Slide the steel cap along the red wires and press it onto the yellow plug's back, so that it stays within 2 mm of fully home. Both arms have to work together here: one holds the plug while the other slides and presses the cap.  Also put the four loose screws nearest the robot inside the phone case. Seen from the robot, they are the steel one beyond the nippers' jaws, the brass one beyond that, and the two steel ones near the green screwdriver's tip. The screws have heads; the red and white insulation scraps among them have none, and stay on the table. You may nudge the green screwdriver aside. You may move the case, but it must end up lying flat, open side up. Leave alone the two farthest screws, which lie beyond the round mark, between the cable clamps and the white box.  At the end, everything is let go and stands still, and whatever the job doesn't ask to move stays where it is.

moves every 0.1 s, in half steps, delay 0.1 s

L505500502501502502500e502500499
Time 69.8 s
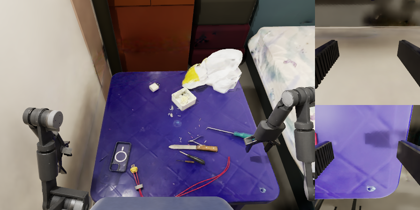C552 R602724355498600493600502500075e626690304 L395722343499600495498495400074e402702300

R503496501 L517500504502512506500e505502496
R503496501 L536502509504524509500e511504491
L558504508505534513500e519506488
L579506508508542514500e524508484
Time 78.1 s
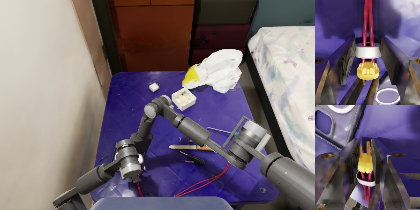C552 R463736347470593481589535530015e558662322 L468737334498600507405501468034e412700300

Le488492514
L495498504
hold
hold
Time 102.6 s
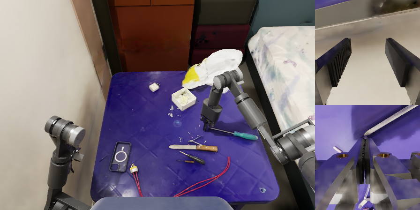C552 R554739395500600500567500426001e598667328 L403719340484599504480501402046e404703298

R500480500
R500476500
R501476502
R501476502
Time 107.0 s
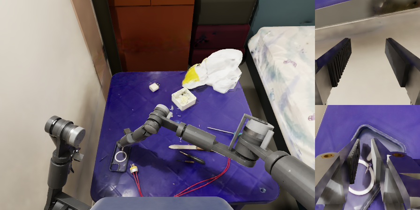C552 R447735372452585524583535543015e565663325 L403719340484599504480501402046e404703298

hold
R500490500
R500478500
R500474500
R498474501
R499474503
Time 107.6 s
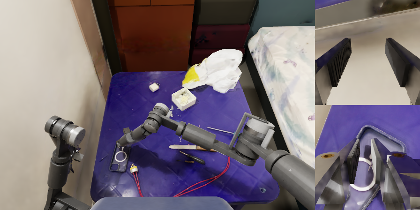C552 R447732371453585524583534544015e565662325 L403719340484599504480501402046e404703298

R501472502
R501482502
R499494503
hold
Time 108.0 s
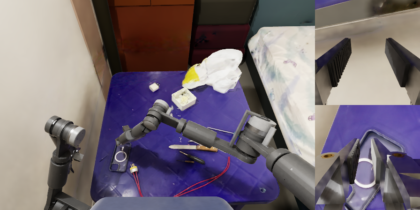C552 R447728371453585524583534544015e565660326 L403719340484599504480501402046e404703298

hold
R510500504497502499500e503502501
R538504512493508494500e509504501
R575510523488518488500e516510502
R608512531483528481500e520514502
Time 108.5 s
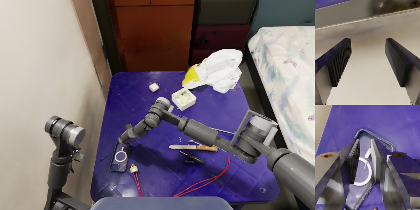C552 R453729373457587523586532539015e567660326 L403719340484599504480501402046e404703298

R637512532478536479500e527516502
R657508528476540478500e531518502
R670506522475542476500e533518501
R669500510475544476500e533516501
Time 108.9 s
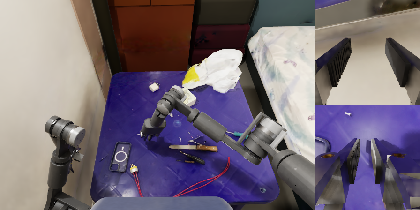C552 R484731379478596517597520510015e572663327 L403719340484599504480501402046e404703298

R658496499476542478500e530514500
R636492493477538481500e526512500
R602492490481530486500e522510500
R560494492491516493500e513506501
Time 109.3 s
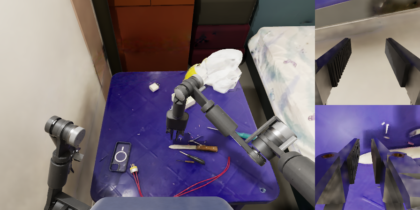C552 R514730378497600503598503480015e577666327 L403719340484599504480501402046e404703298

R523498497497506497500e508504499
R506502500
R500500500
hold
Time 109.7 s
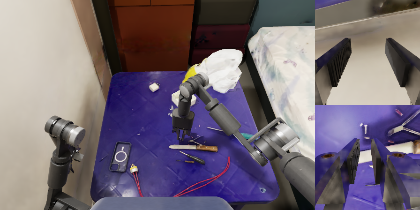C552 R520730377500600500597500475015e579667327 L403719340484599504480501402046e404703298

hold
L504502505e501498502
L517504521500502500500e506494508
L536506544499504498500e512488519
L552506563501506497500e519480529
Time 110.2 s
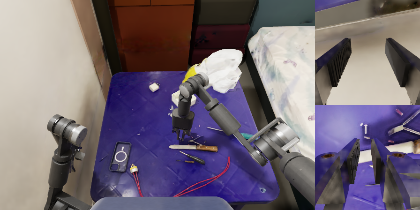C552 R520730377500600500597500475015e579667327 L406720343484599504479500402046e404702299

L566510576500506496500e525474535
L581514585500506496500e530466542
L593514589500504494500e532460545
L599516587498504494500e534456546
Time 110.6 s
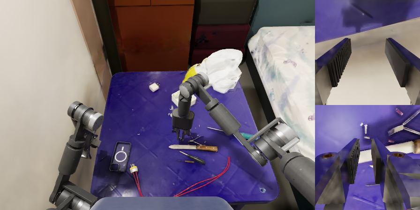C552 R520730377500600500597500475015e579667327 L421723360488599505476502403046e409697306

L602520583498504494500e537452547
L604522578497502493500e537450543
L598522570497498493500e537448541
L590520560497496493500e535448537
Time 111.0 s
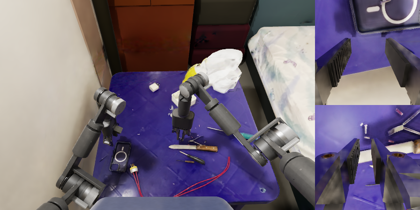C552 R520730377500600500597500475015e579667327 L442728377493600503475501403046e416687315

L580520551497494493500e533450532
L570518542498494494500e531454528
L558516534498494496500e527458523
L546512526498494496500e523464519
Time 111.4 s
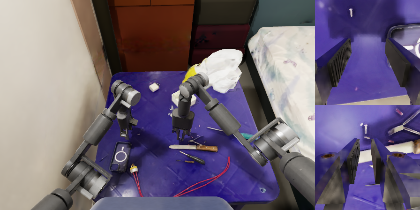C552 R520730377500600500597500475015e579667327 L458733387499600501479501402046e422678321

L532508519498494496500e516472513
L518504512e510482509
L506500504e506492504
hold
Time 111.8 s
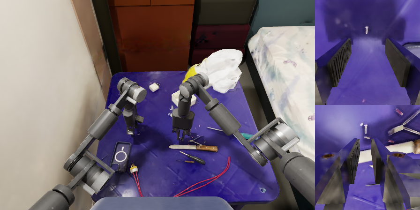C552 R520730377500600500597500475015e579667327 L464734390501600500482500402046e425673323

hold
hold
hold
L504508500500502500529
L509514501500502500529
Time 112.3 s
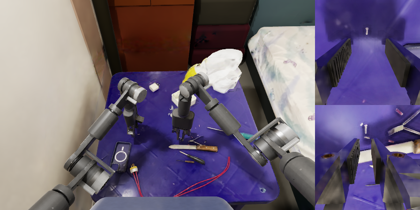C552 R520730377500600500597500475015e579667327 L464735390501600500482500402050e426673323

L508512499500502500521
L508512499500502500506e484492509
L508512499e480490510
L497510503
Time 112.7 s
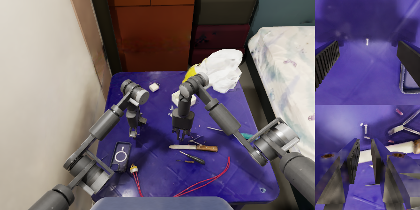C552 R520730377500600500597500475015e579667327 L467737390501600500480500402073e425672324

L503508501501502502500
L504508498
L506508498e484490509
L504508498e481488512
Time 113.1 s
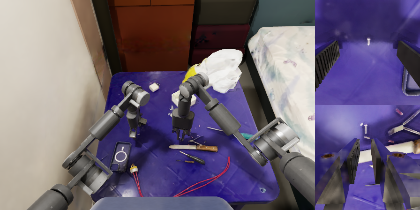C552 R520730377500600500597500475015e579667327 L468739390501600500480500402073e424672324

L491508504501502502500
L499506503
L503506501
L502504499e489488509
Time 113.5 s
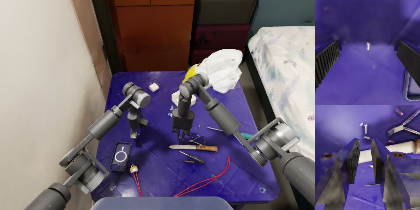C552 R520730377500600500597500475015e579667327 L468740390501600500479500402073e422671325

L502504499e485486511
L493504505
L496504502
L500506500
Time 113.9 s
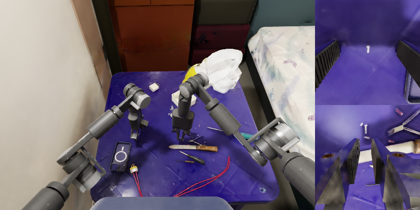C552 R520730377500600500597500475015e579667327 L469741390501600500479500402073e420670326

L500506500
L500504500e487488510
L500504500e483484511
L491504504
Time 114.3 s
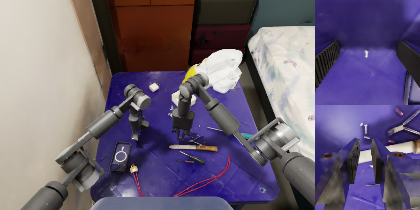C552 R520730377500600500597500475015e579667327 L469743389501600500479500402073e419669327

L494504502
L498506501
L500504500
L500502500500500500495e494490507
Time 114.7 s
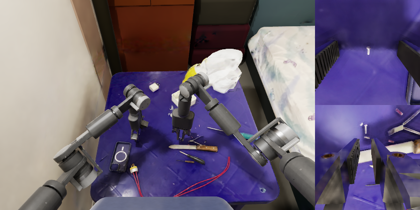C552 R520730377500600500597500475015e579667327 L469743390501600500479500402073e418668328

L500500500500500500495e494490507
L494500502501500502495
L498502501500500500495
L500500500500500500495
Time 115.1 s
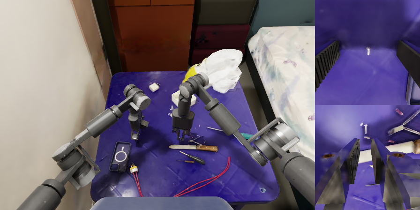C552 R520730377500600500597500475015e579667327 L469743390501600500479500402072e417667328

L500500500500500500495
L500500500500500500509
hold
hold
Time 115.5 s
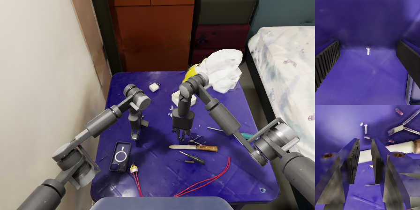C552 R520730377500600500597500475015e579667327 L469743390501600500479500402072e417667328

hold
L500490500500500500514
L500478500
L499476503
L499486503500500500460
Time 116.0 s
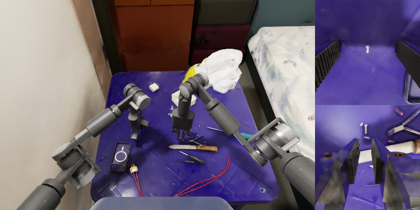C552 R520730377500600500597500475015e579667327 L469741390500600500479500402072e417667329

L500496500500500500460e494490507
L500500500500500500460e495492504
L495500504501500502460
L500500500500500500474
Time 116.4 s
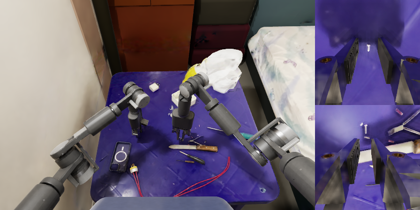C552 R520730377500600500597500475015e579667327 L469739390501600500479500402019e416665330

L500500500500500500489
hold
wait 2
L500490500
L500480500
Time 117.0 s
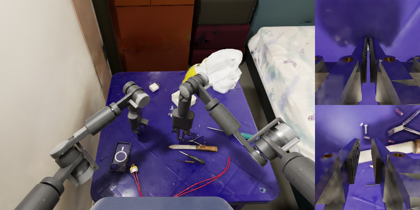C552 R520730377500600500597500475015e579667327 L469739390500600500479500402003e416665330

L500478500
L500476500
L501476502e488478512
L501476502e488474514
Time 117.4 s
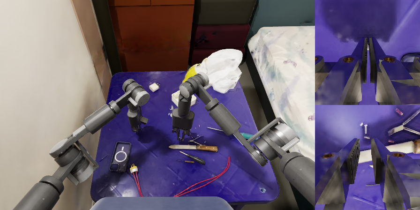C552 R520730377500600500597500475015e579667327 L469735389501600500479500402003e415663331

L494474507
L497474503
L501484502
L501494502
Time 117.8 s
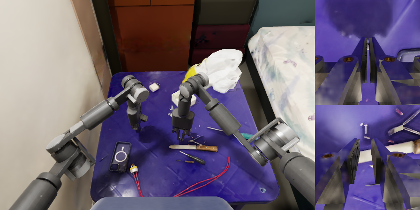C552 R520730377500600500597500475015e579667327 L469730390500600500479500402003e414660332

hold
hold
L497504488498502501498e496512495
L485510463498504501498e488546481
L464514439e475588461
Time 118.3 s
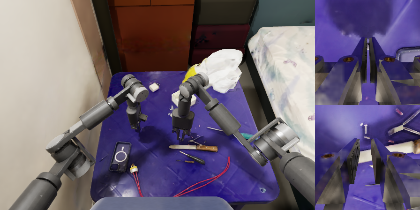C552 R520730377500600500597500475015e579667327 L468729389500600500478500402003e413662331

L440514428498496496498e467610442
L419512430498486496498e467612431
L412512439499480498498e472594434
L437512457499484498498e482562451
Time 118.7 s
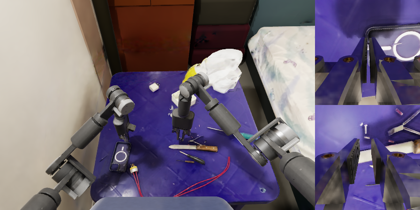C552 R520730377500600500597500475015e579667327 L453731376499600500483500401003e408680321

L473508481499494498498e491528478
L496502495
hold
hold
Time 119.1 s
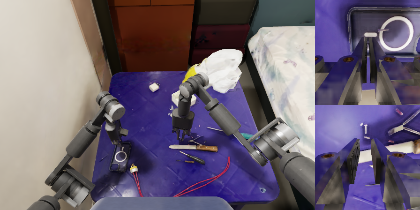C552 R520730377500600500597500475015e579667327 L447732372500600500488500401003e406687316

hold
L500510500
L500518500
L498520501
L499520498
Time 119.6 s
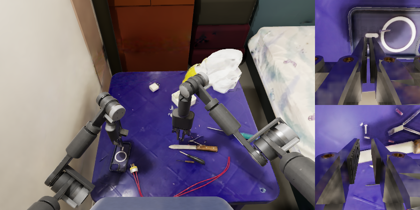C552 R520730377500600500597500475015e579667327 L448734372501600500488500401003e405688316

L499518498e480500500
L500518500e477498503
L493512503
L496504500500500500514
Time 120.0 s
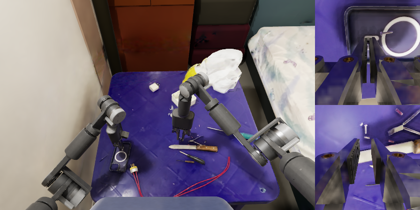C552 R520730377500600500597500475015e579667327 L447738372500600500488500401003e403688315

L499500498500500500514
L500500500500500500512
hold
hold
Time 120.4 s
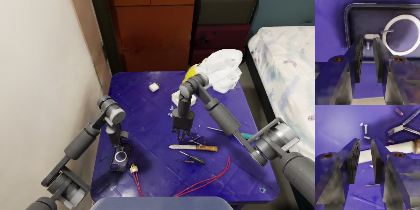C552 R520730377500600500597500475015e579667327 L447738372500600500488500401014e402688315

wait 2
L500490500
L502480499
L500476500
L501474502
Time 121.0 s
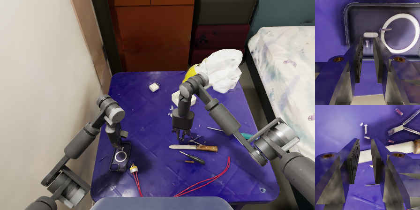C552 R520730377500600500597500475015e579667327 L447736372500600500488500401014e402687316

L501474502e489482515
L503474501e487482516
L495484504
L499494503
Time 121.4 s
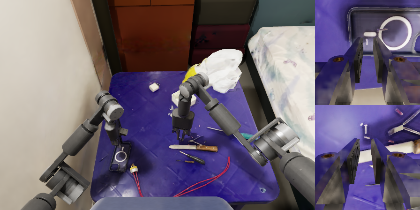C552 R520730377500600500597500475015e579667327 L447731372500600500488500401014e401685318

hold
hold
L492494497e500506496
L467476488504502500500e501520482
L433460474509502501500e502540464
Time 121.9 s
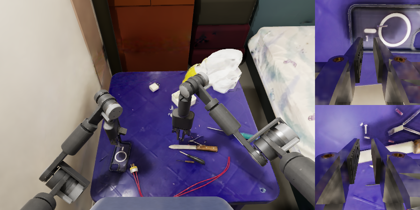C552 R520730377500600500597500475015e579667327 L445729371500600501488501401014e401686317

L401454450506498500500e505554450
L375460424504490498500e508558440
L364474398498480496500e510558435
L375490381494474496500e511552437
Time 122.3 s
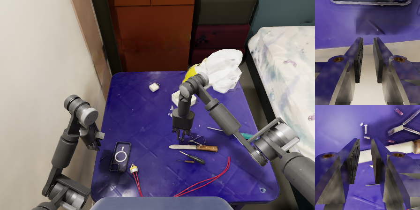C552 R520730377500600500597500475015e579667327 L421719359498600505492505400014e402695308

L404502388493476494500e510540446
L444506424493484494500e507526465
L480504467497492497500e503510486
L498502494
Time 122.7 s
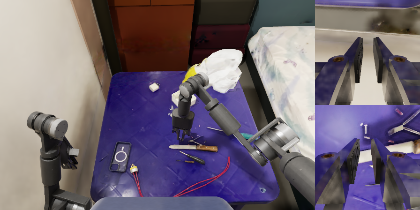C552 R520730377500600500597500475015e579667327 L404719341500600500506500400014e404702299

hold
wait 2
R502514504500502500500e503506497
R507542512500506500500e504514494
R509548511500506500500e505516491
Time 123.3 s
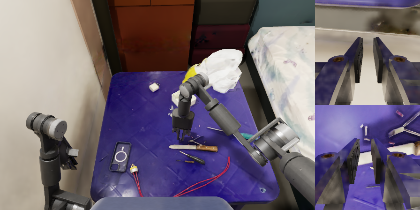C552 R520732378500600500596500473015e579667327 L403719340500600500506500400014e404703299

R508526503e504512494
R504506500
R500502500
hold
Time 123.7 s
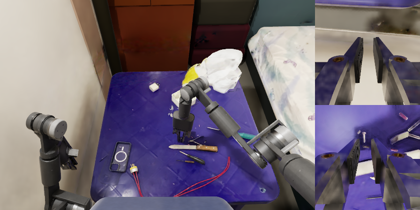C552 R521737379500600500596500472015e579669326 L403719340500600500506500400014e404703299

hold
R500504500
R500508500
R502508499
R502508499
R501508502
R500508500
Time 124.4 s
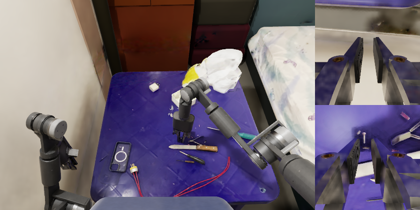C552 R521738379500600500596500472015e579669326 L403719340500600500506500400014e404703299

R500506500
R501502502
R502500504
hold
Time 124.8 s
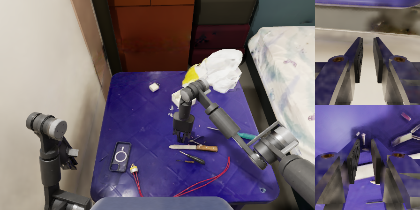C552 R521739379500600500596500471015e579670325 L403719340500600500506500400014e404703299

R502498504
R502498506
R502500504
R502500504e507490506
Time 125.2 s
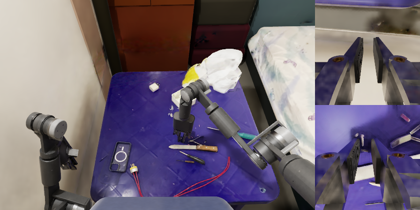C552 R522739380500600500596500472015e579669326 L403719340500600500506500400014e404703299

R500500506e508488508
R503500507
R502500506
R502500504
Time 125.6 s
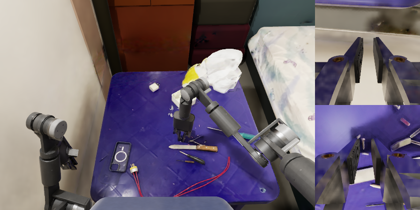C552 R522739381500600500596500471015e580668327 L403719340500600500506500400014e404703299

R502500504
R502500504
R502500506
R500500506
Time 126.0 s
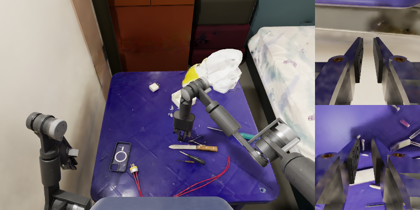C552 R522739381500600499596500472015e580667327 L403719340500600500506500400014e404703299

R502500504
hold
hold
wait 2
R500500500500500500485
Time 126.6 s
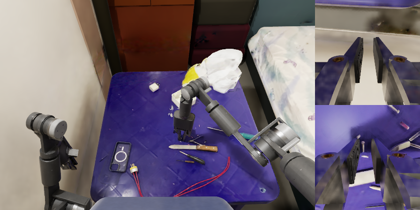C552 R522739382500600500596500472015e580667327 L403719340500600500506500400014e404703299

R500500500500500500485
R498500501500500500493
hold
hold
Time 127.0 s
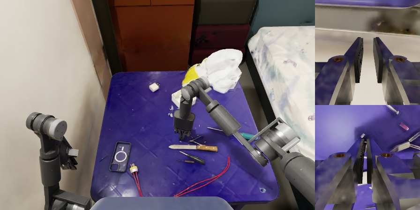C552 R522739382500600500596500471004e580667327 L403719340500600500506500400014e404703299

hold
R500490500
R500480500
R501476502
R499474503
R498474501
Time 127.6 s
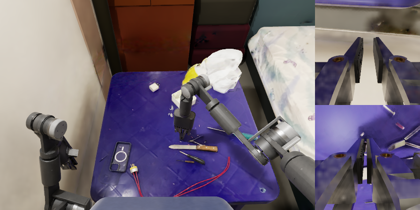C552 R522736382500600500596500472004e580666328 L403719340500600500506500400014e404703299

R498476501
R501476502
R501474502
R499484503
